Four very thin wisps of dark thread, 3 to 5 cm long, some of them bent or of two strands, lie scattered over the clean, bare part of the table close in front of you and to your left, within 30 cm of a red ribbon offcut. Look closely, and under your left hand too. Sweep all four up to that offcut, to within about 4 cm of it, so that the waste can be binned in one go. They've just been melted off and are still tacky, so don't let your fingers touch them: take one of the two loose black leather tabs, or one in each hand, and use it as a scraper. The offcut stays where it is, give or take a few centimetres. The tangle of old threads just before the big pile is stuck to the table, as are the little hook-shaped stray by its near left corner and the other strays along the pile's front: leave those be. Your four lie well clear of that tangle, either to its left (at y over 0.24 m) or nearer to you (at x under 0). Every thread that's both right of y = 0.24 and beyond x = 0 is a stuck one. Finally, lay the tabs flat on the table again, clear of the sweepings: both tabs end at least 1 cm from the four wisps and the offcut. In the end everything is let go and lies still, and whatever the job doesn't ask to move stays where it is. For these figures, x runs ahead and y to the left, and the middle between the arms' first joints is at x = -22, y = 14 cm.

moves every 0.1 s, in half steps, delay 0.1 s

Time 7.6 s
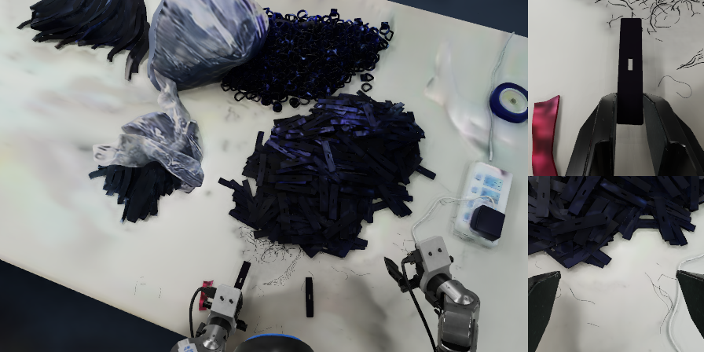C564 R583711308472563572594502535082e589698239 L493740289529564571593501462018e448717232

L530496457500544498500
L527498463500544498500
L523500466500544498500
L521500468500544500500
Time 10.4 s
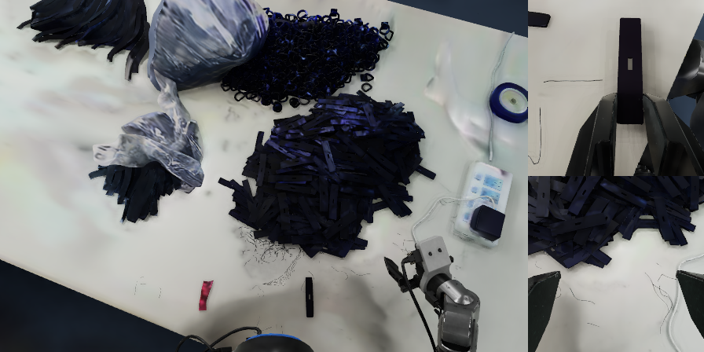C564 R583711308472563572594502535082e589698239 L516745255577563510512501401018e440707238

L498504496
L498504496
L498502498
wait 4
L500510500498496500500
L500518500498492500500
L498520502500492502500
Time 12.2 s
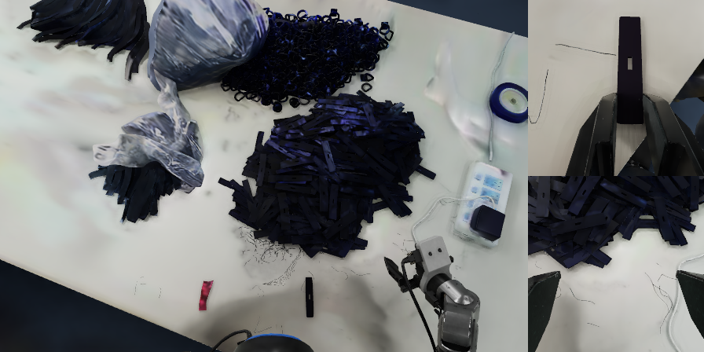C564 R583711308472563572594502535082e589698239 L512748256571565527537499407018e440706230

L468506519501466506500
L467506517501466506500
L469506517499468506500
L467506517499468506500e497492490
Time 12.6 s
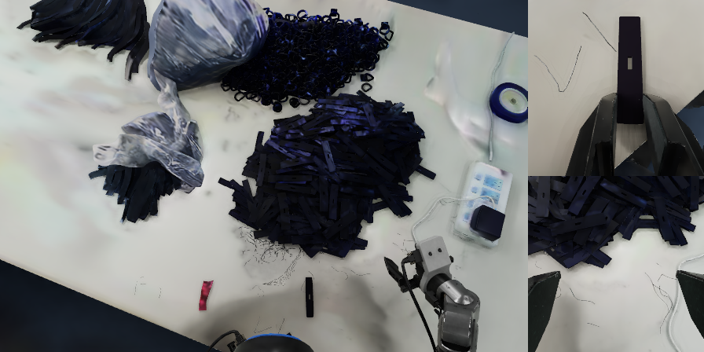C564 R583711308472563572594502535082e589698239 L507748259563566541555499416018e439705226

L466506519499466506500e497492490
L463508517496466504500
L463508517496466504500
L462508520496466504500
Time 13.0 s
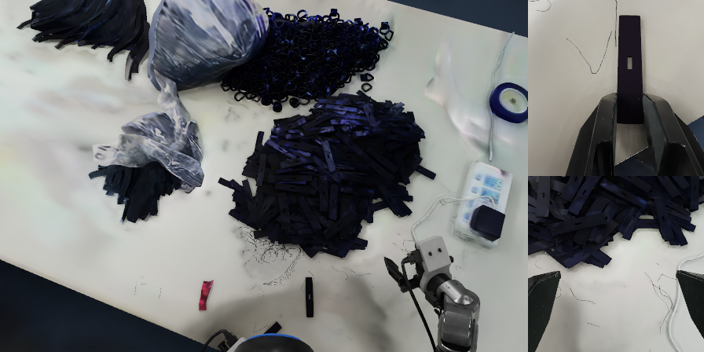C564 R583711308472563572594502535082e589698239 L502748263553567552570499429018e439703223

L462506520496466504500
L463506515496466504500
L465506513498466504500
L467508509498466504500
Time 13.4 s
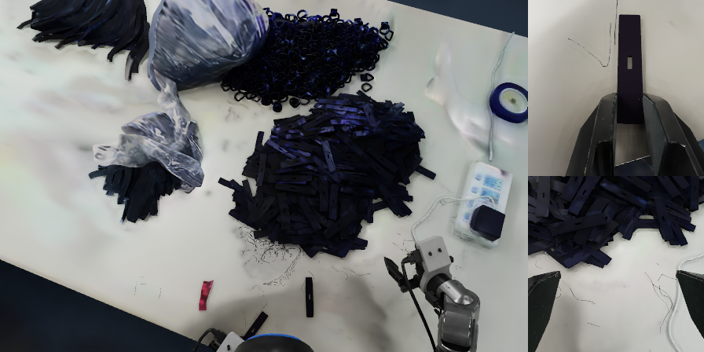C564 R583711308472563572594502535082e589698239 L497748266542567561583499444018e440703220

L465508509496466504500
L463508507496466504500
L462508505496466504500
L462506505496466504500e503502492
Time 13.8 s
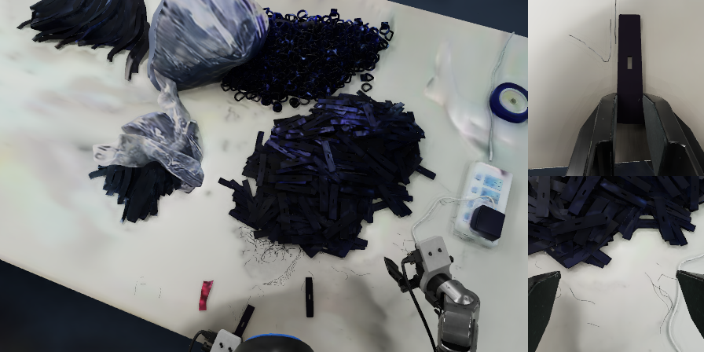C564 R583711308472563572594502535082e589698239 L492748268528568568593499462018e441704217

L462506505496468504500e504504496
L466508507494468503500
L469508509494466503500
L467506515494472503500
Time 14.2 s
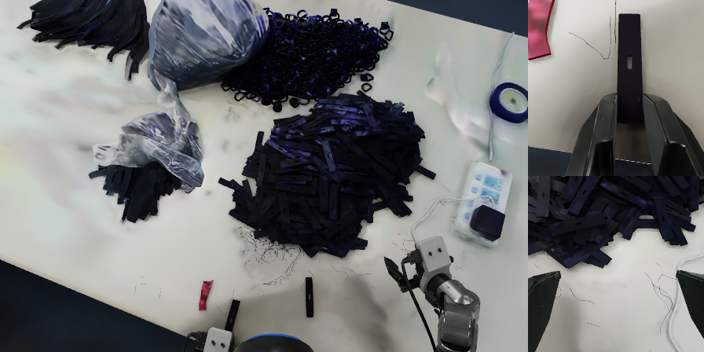C564 R583711308472563572594502535082e589698239 L486748271514568572598499482018e442705216

L467506517494478503500
L477504510496488502500
L488502501496494502500
L504494496502504502500
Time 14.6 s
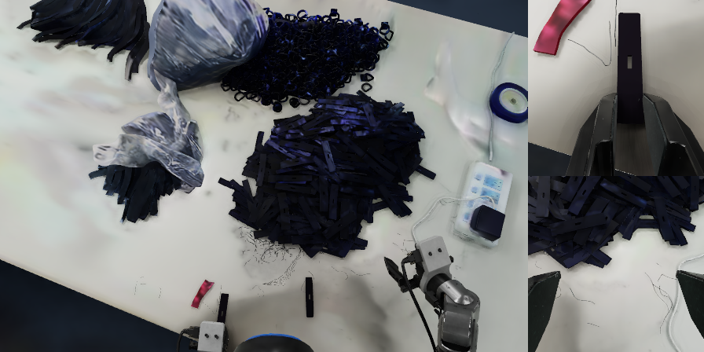C564 R583711308472563572594502535082e589698239 L483748273508569572600499491018e443706216

L516488495508510501500
L520476498516514499500e489486507
L518466504522516496500e485480507
L489466509514508497500
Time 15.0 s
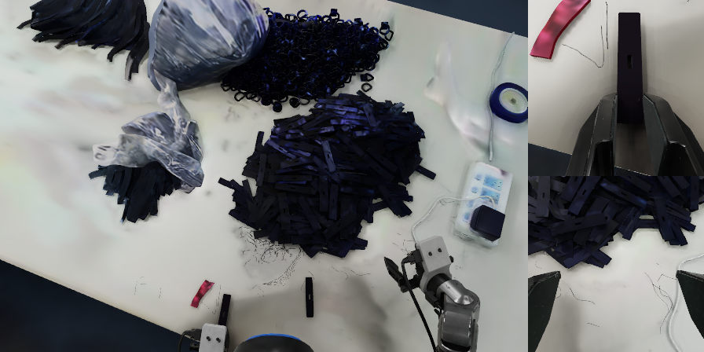C564 R583711308472563572594502535082e589698239 L484746273511565575599502484018e441703217

L463468513508500495500
L437478518500496496500
L428480525500496496500
L420486527
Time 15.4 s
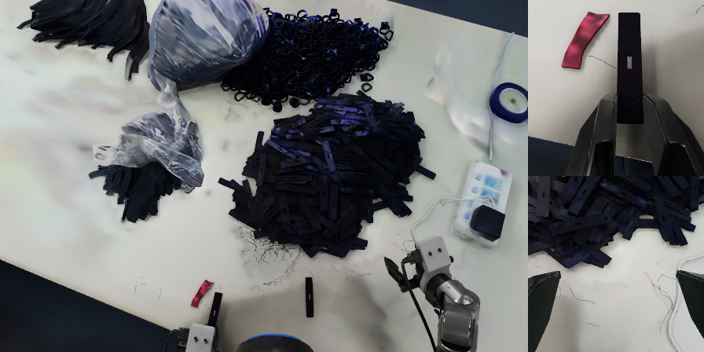C564 R583711308472563572594502535082e589698239 L475743273513566574598501482018e436692219

L448486527504494498500
L446486529506498497500
L436488530504502498500
L416490530500504500500
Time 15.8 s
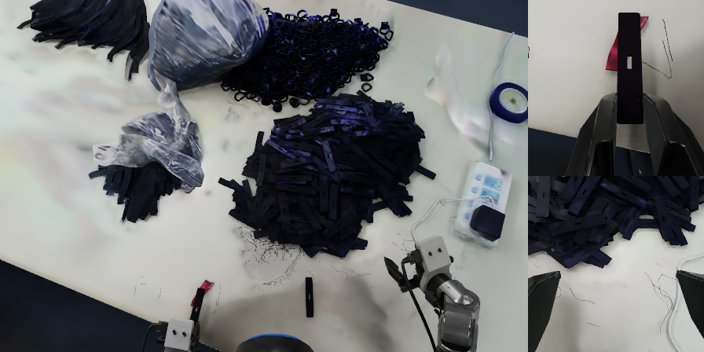C564 R583711308472563572594502535082e589698239 L464743274513569571598500481018e433680224

L438480544510502499500e502460524
L436480548512502501500e503480494
L430482546512506501500
L408494530502504504500
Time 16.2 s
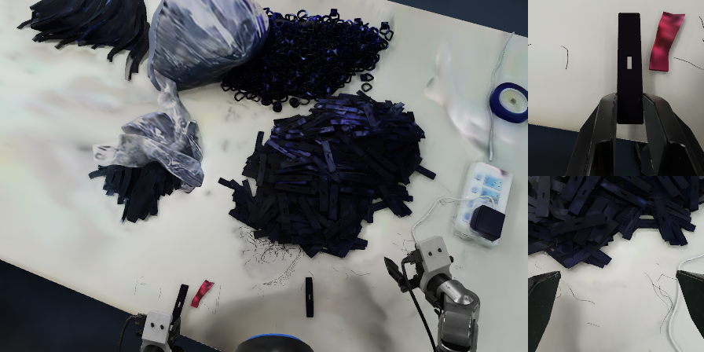C564 R583711308472563572594502535082e589698239 L454741279517567572598499478018e433672227

L430498520
L428500521500502504500
L421500519502502502500
L404502523500502504500
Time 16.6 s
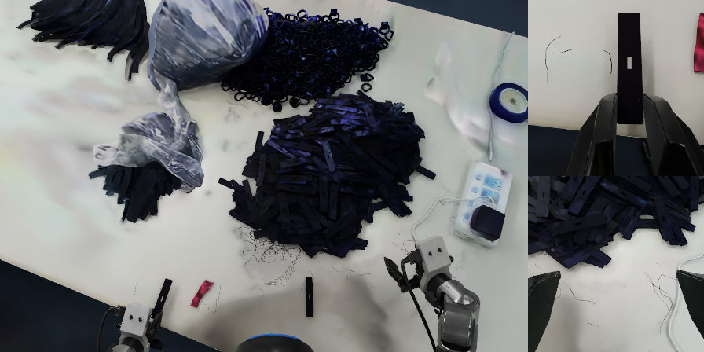C564 R583711308472563572594502535082e589698239 L443742282520568570597498474018e433672226

L423502515
L427504515
L433504512502498504500
L433504514e497518516
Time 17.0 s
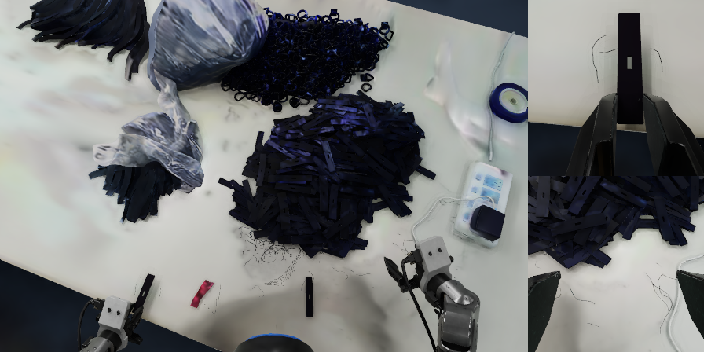C564 R583711308472563572594502535082e589698239 L433743286522568570596498471018e433674230

L436506506500498504500e498522502
L447512493494496505500
L457516488492498505500
L461512491494498505500
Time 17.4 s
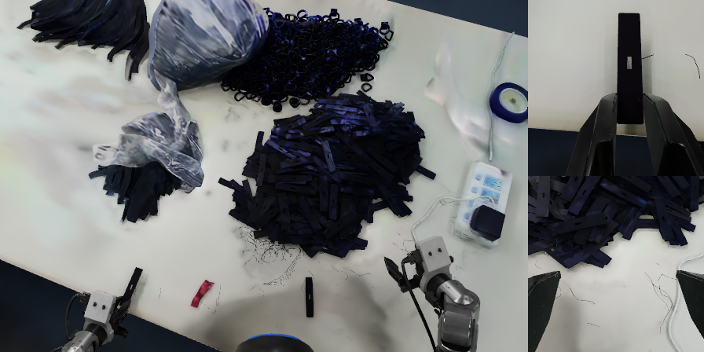C564 R583711308472563572594502535082e589698239 L426743287522568570596498471018e433677231

L466506499
L468506499497500506500
L468504501
L468502503
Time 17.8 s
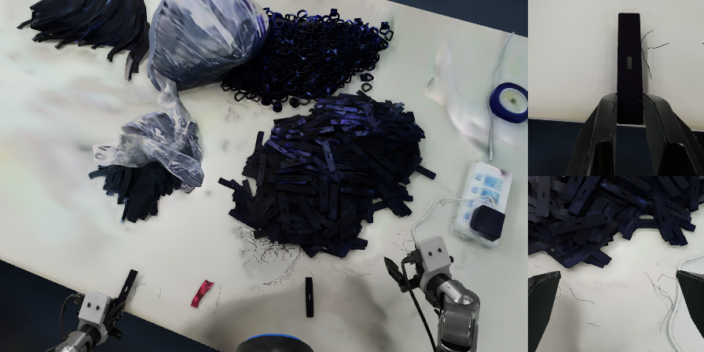C564 R583711308472563572594502535082e589698239 L423745287523568570595498470018e432680231

L472502501
L478500500
L482498502
L484494503
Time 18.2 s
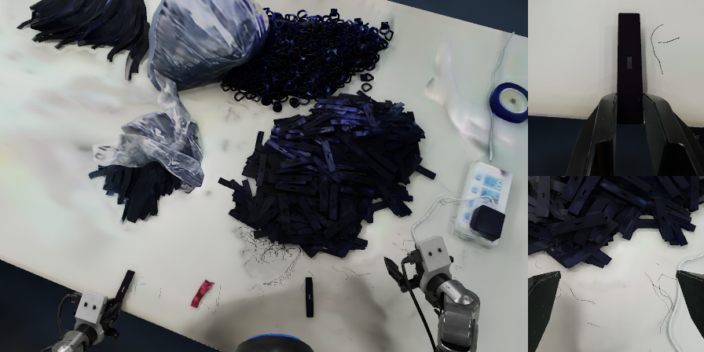C564 R583711308472563572594502535082e589698239 L421746287523569569595498470018e432682230

L484494505
L486492505
L488492505
L492494503
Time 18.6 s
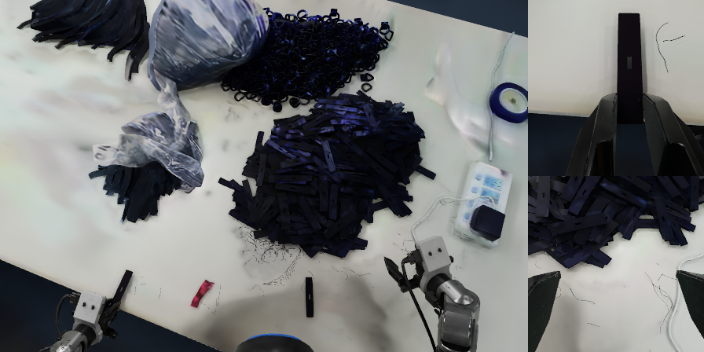C564 R583711308472563572594502535082e589698239 L420745287522570569596499471018e432682230

L494496505
L498498504
hold
hold
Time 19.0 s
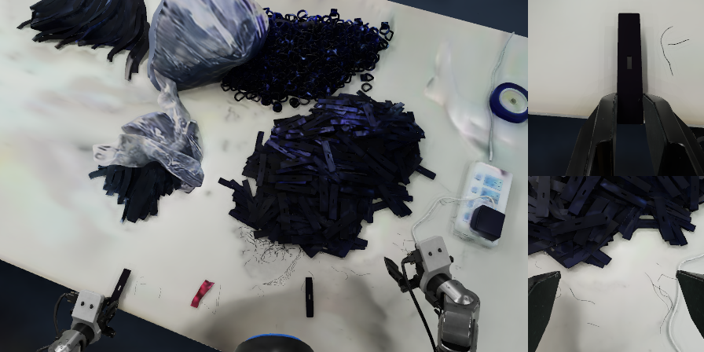C564 R583711308472563572594502535082e589698239 L419745288521569570596500471018e432683231

hold
L502510498498506498500
L500520498496510500500
L499524494492508503500
L501524486488504505500
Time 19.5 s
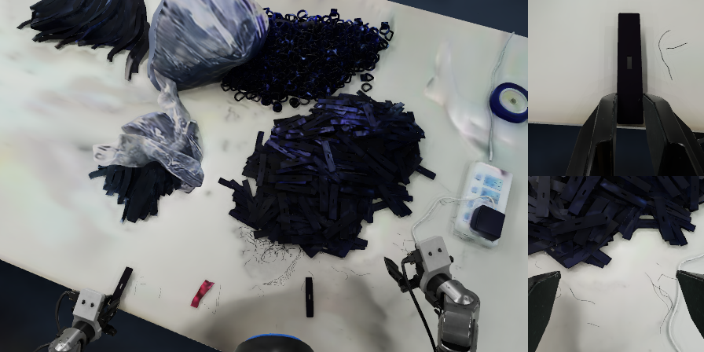C564 R583711308472563572594502535082e589698239 L420746289524569569595500468018e432684231

L509514485490502503500
L517506490492504503500
L527502490494504501500
L535502489
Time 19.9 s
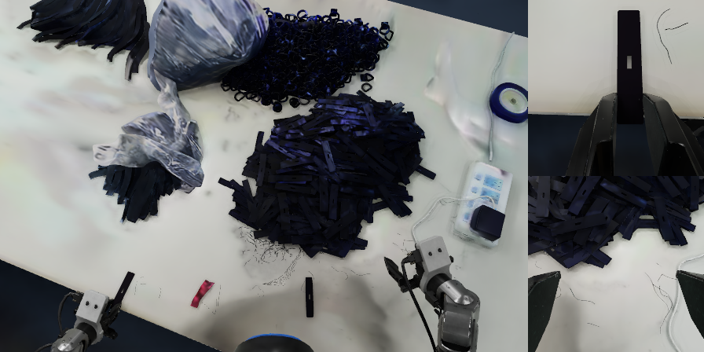C564 R583711308472563572594502535082e589698239 L421748286522573565594501467018e432683231

L543502488500498496500
L543502490500492498500
L545502490500488498500
L547500492500488496500
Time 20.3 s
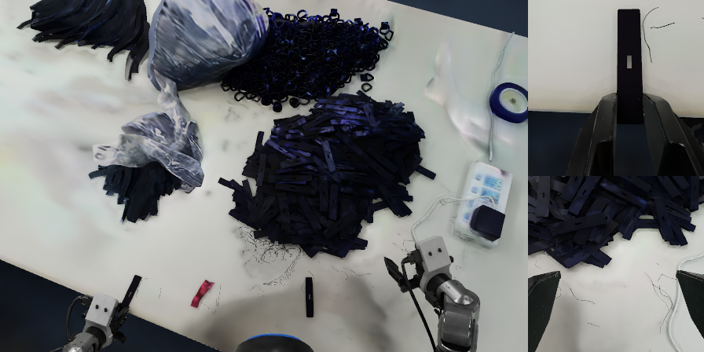C564 R583711308472563572594502535082e589698239 L427748284519573565595503470018e433678232

L547500492499486494500
L545500492500486496500
L543502490500484496500e502490498
L546498496500488496500e498498482
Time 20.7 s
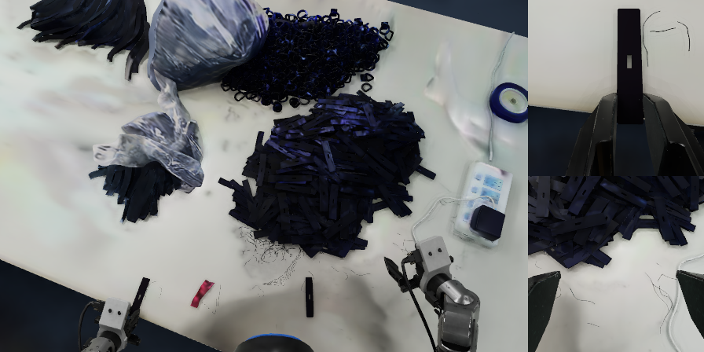C564 R583711308472563572594502535082e589698239 L433748283513573567598502478018e433673235

L547500492498492496500
L547502492498496498500
L545502488498496498500
L543502486
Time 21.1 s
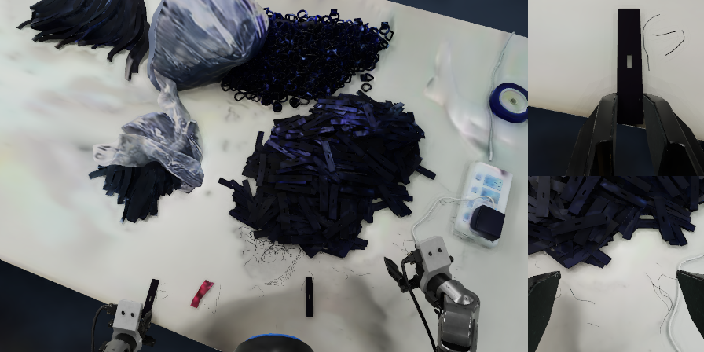C564 R583711308472563572594502535082e589698239 L440748282511574567599501483018e433673233

L543502484496498498500
L543502484
L543502482
L545504482
